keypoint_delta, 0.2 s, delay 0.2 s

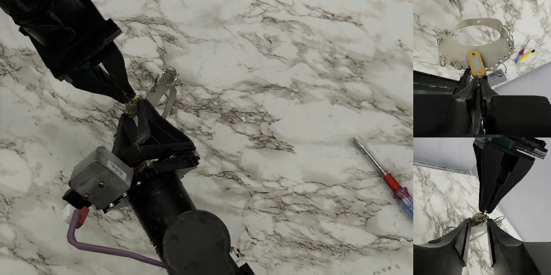R -80 569 261, -50 -10 86, 72 -61 34, 23. L -95 550 290, 34 94 1, 79 -29 55, 2. Camera 755, 0 92 38, 100 0 0

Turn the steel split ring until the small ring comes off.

R502499504508487503501515501 L500500500495501496503499501
